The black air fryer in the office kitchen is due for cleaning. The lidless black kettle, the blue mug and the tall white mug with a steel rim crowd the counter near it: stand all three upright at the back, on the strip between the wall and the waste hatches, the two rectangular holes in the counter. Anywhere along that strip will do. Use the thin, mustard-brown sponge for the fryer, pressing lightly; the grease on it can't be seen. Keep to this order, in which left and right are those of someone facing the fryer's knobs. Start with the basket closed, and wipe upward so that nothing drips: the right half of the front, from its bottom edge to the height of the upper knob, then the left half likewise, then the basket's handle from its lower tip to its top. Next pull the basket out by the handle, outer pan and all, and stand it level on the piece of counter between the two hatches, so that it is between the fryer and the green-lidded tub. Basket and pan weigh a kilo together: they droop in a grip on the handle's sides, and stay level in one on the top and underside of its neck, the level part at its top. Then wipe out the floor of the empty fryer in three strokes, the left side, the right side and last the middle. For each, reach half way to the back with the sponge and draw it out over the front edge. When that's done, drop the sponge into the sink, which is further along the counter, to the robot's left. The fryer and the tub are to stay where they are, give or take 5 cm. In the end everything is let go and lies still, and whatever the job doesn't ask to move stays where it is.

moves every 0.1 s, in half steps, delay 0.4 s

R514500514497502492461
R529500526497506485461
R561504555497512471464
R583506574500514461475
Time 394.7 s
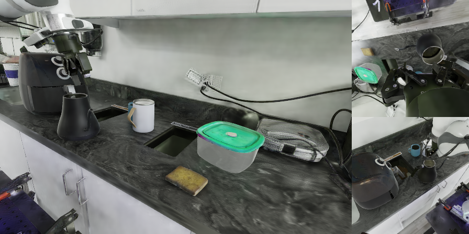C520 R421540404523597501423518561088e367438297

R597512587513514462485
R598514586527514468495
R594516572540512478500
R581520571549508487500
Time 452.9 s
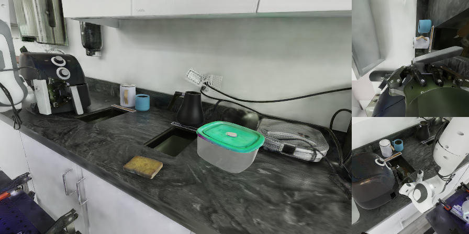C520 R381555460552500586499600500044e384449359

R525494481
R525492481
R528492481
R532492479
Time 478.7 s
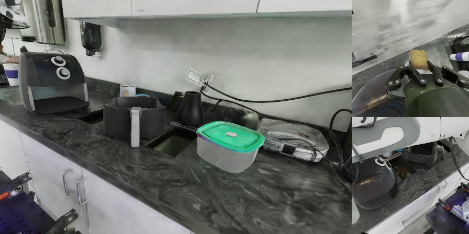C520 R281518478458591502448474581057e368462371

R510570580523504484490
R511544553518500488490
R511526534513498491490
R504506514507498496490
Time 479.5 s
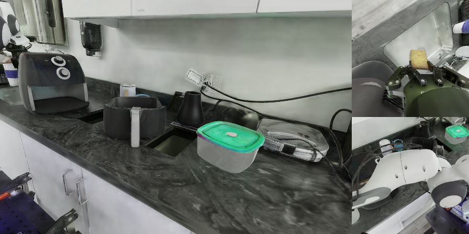C520 R279545510484593532458464583057e348495384

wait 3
R500498500500500500532
R500498500500500500532
R502498499500500500532
R502498499500500500523
R499490496500500500513
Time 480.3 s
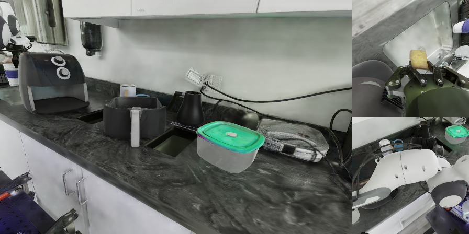C520 R280545510484593533458464583057e349495384

R497484495
R497466488
R499452481
R499456481
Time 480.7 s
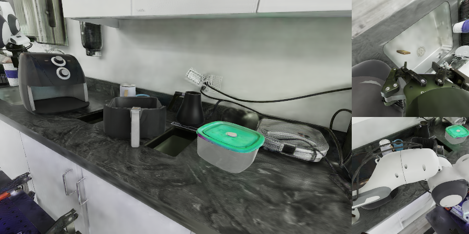C520 R280545510484593533458464583087e349493384

R500472486
R499496496
hold
hold
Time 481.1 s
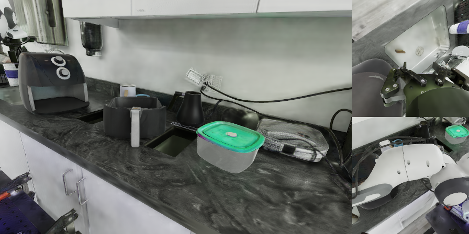C520 R279537508485593533458463583088e349489382

hold
hold
hold
hold
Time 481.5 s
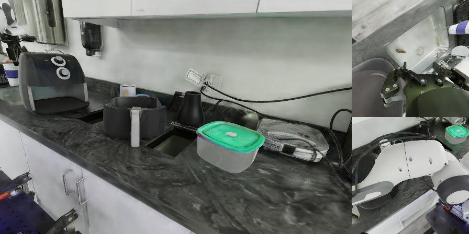C520 R280535507485593533458464583088e350486381

hold
hold
hold
hold
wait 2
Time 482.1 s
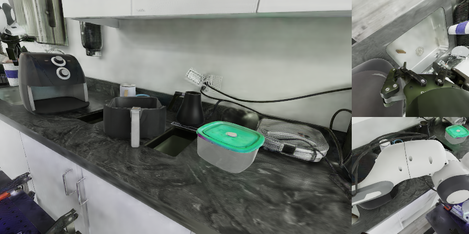C520 R279535507484593533458464583088e350486381

hold
hold
hold
hold
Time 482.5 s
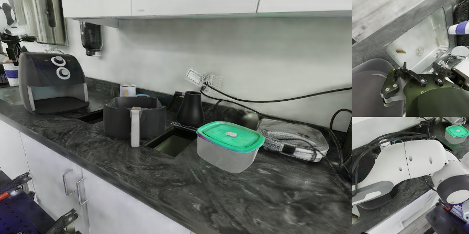C520 R279535507484593533458464583088e350486381

hold
hold
hold
hold
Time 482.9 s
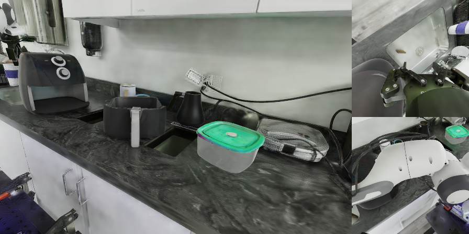C520 R279535507484593533458464583088e350486381

done
